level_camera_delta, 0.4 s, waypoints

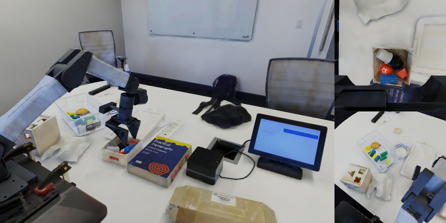R -160 519 772, -21 97 -9, 35 16 92, 74. Camera 615, 0 44 90, 100 0 0

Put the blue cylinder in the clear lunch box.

R498520497501502502500
